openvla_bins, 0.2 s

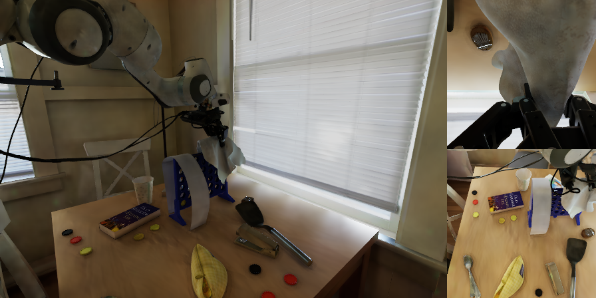R -18 -25 945, 23 82 52, -71 -22 67, 32. Camera 461, -1 -97 -23

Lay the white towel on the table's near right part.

126 92 118 134 128 127 1
